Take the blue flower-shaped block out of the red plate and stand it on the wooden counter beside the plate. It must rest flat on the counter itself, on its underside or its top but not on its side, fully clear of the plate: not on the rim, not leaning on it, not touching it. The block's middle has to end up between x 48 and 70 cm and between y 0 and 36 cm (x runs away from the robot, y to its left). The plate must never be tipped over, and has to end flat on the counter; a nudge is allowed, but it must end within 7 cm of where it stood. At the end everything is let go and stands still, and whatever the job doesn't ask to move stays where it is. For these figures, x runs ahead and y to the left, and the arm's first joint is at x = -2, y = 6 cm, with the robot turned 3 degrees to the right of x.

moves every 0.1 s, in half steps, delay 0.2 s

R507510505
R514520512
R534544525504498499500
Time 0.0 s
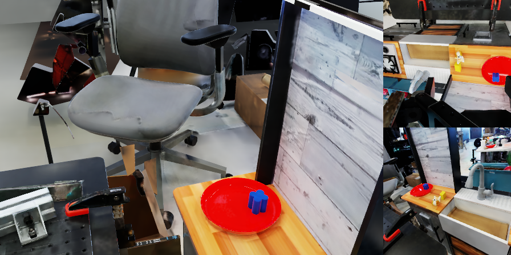C531 R462528372527594479474528592087e345456319

R553564538506498499500
R575592551508498501500
R591612560509498503500
R604626568509496503476
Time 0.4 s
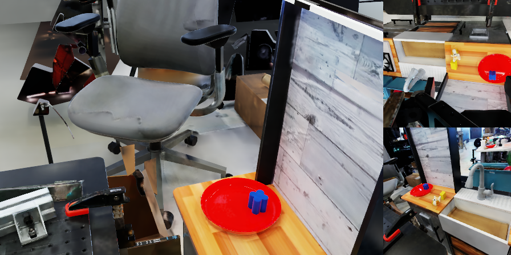C531 R466533375528594482472526593087e350452322

R609632574509496503476
R612634579511496504479
R613630585513496504489
R615630589513496506500
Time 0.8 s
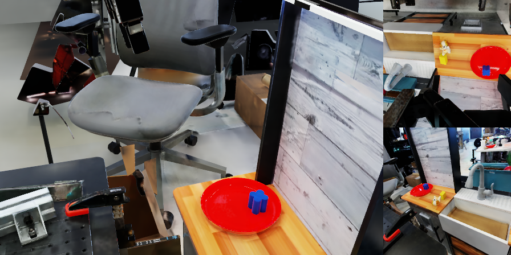C531 R479551383529595487470522593069e369445331

R618630591515496506500
R616634593515496506500
R616638593517496505500
R616642591517498505500
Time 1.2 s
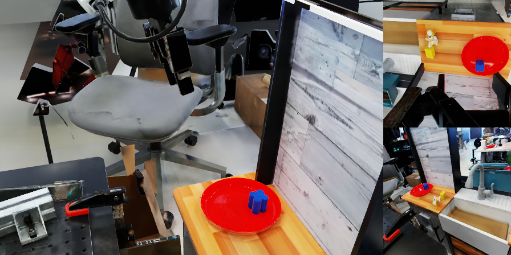C531 R494569393529595492467518593062e399443337

R615646587517498505500
R614650583517498505500
R610654582515496504500
R606656578514496502500
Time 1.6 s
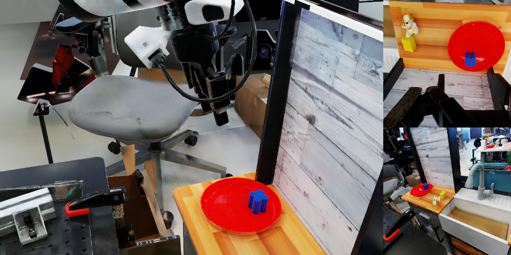C531 R508588404527596500464510593062e429453339

R601656573512496500500
R591646562512496498500
R581638554510496496500
R567618540506498497500
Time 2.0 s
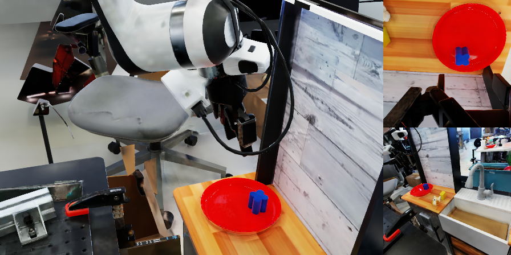C531 R521610413524597507462503593062e450471344

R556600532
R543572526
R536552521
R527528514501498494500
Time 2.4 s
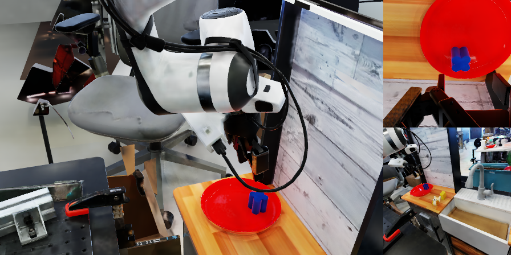C531 R527626417523597510462500592062e459486348

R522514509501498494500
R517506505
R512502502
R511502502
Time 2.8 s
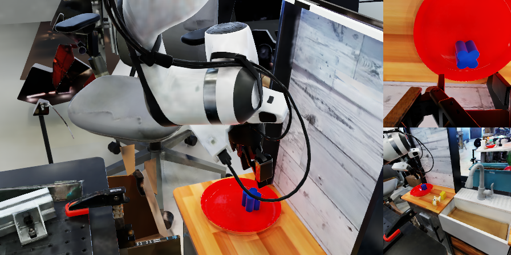C531 R530632419524597511462499592062e462492350

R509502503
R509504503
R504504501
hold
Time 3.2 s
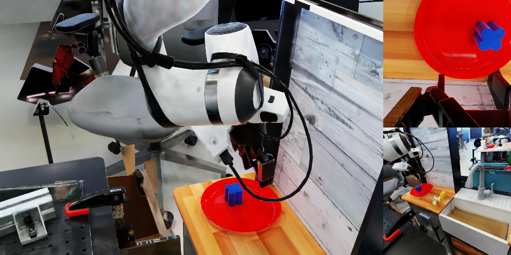C531 R531632419525596511461500592062e462492350

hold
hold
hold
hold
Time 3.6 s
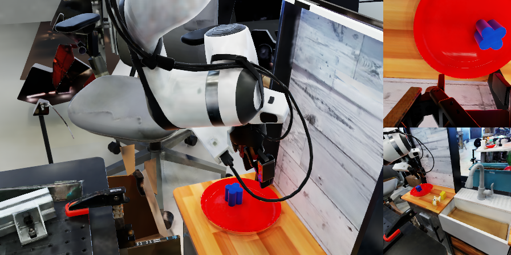C531 R532633419526596511461500592062e462493351

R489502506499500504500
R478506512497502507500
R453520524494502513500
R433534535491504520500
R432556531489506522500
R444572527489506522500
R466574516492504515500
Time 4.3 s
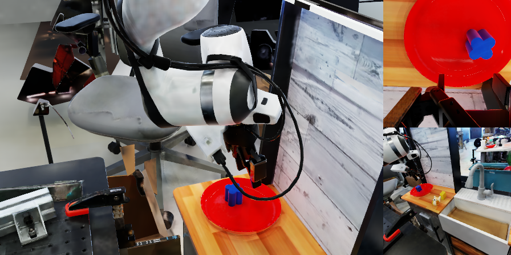C531 R526636422522597509461500592062e462494353

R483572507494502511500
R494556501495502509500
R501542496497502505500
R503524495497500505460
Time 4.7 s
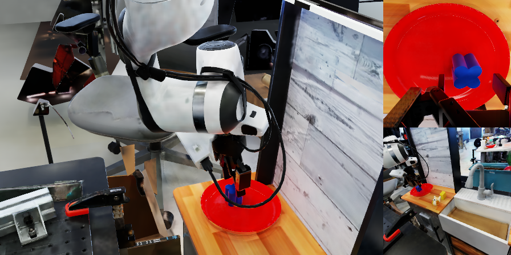C531 R520644426516598507463500593062e463500356

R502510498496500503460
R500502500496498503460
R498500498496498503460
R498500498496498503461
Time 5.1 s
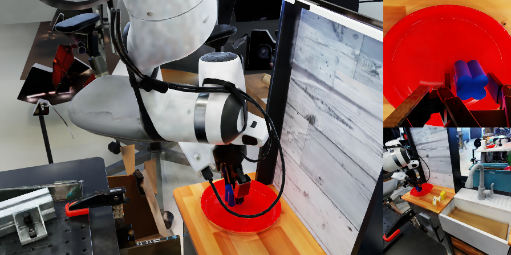C531 R521650425515599507464499593049e464505356

R497502496496498503465
R497492496496498503465
R497484496496498503465
R497462496
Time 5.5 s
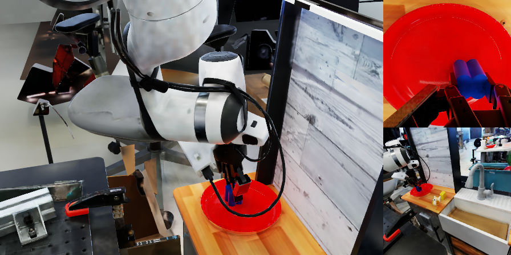C531 R521650426515599507464499593035e464505356

R497440496
R495434495
R489434492
R482450487
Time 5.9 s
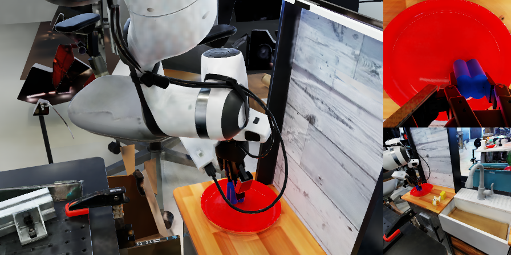C531 R522648426515599506463500593035e463504357

R477466483497500505490
R477478481497500507490
R477484483499500506490
R477484485
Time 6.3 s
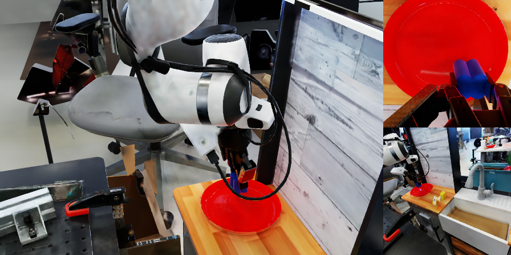C531 R523642427516599506463501593035e462500356

R479484485
R482484487
R488486490
R493490495
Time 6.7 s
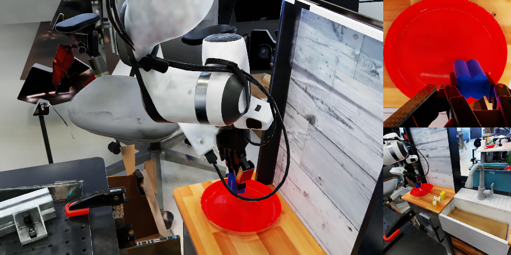C531 R522642426515599506463500593035e462499355

R496496499
hold
R502504502
R505504503
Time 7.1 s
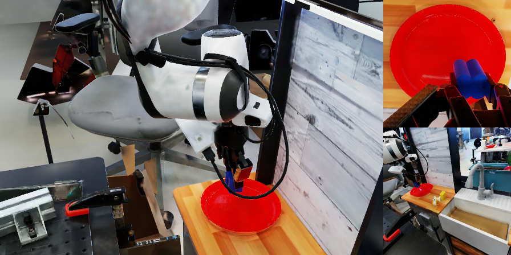C531 R520640425513599505463500593035e462497354

R505504503
R505504503
R505504503
R505504503
R505504503
R505504503
R505502491
R503502479
R500500447
R495496420
R491492390
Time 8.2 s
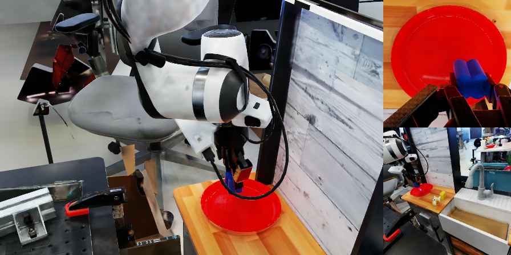C531 R520640424513599505463500593035e462496353

R485484371
R480482361
R475482358
R471494371
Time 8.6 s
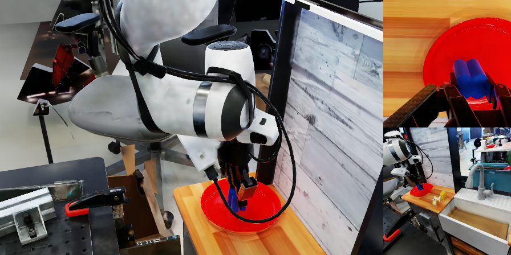C531 R521641412512599504465501593035e463494349

R471506383
R473524421
R478538453
R483538484504496497490
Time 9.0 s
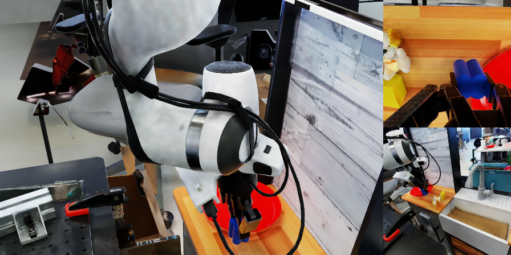C531 R520643389513599503465502594035e463490341

R488538504504496497490
R492532513506496497490
R499528516506498497490
R504520514505500495490
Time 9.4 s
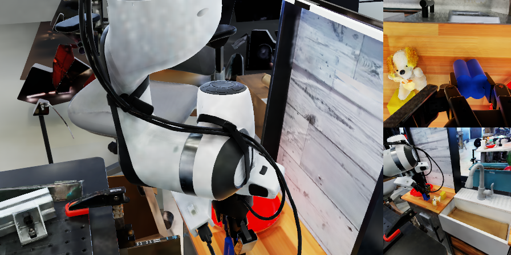C531 R517648383512599503464502593035e464491340

R508514511505500495490
R508508511505500495528
R506506511505500495528
R504506512505500495528
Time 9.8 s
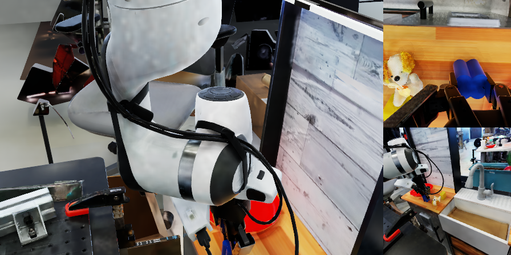C531 R517650383512599503463502593035e464493341

R504506512505500495519
R502496510504500497510
R501486506
R501458504
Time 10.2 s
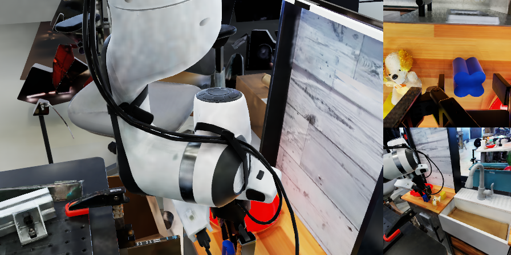C531 R517650384513599504463501593062e464493342

R496432503
R488396498500500500524
R474368488498500502524
R460364476497500505521
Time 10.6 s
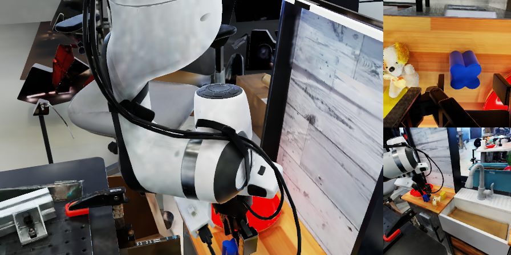C531 R518649386515599505463500593063e464493342

R451370469495500505511
R446398466493498505500
R446424468493498507500
R453452473493498507500
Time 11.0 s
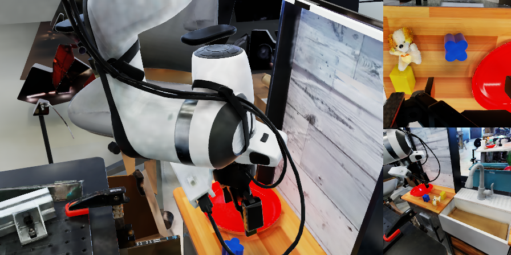C531 R519631387517598508464498593087e459480337

R462470476493498507500
R470482478493496507500
R475486482495496505500
R479484483495498505500
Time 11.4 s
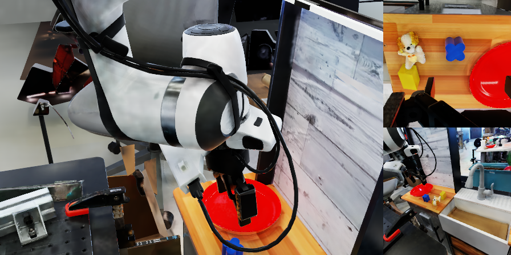C531 R516625386516598507464499593087e455474335

R479484483495498505500
R483484484495498505500
R488486490
R493490493
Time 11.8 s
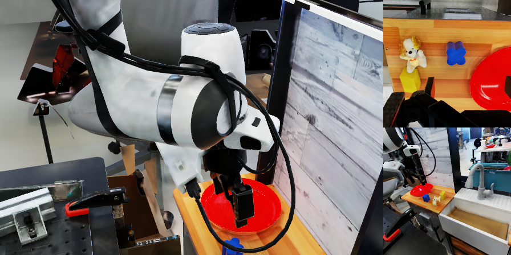C531 R514625384514599506464500593087e454473334

R498496498
hold
R502504502
R502504502
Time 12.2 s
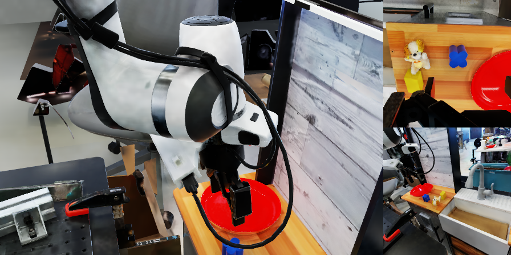C531 R512623383513599505463501593087e452471334

R505504503
R505504503
R505504503
R505504503
R505504503
R505504503
R505504503
R505504503
R505504503
R502504502
R502504502
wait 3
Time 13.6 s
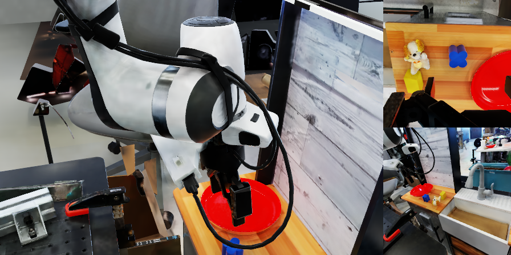C531 R512623383513599505463500593087e453471334

hold
hold
hold
hold
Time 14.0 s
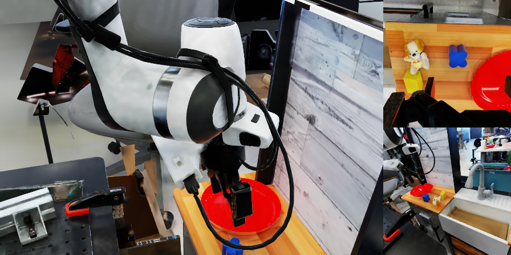C531 R513624383513599505463500593087e453471334

done
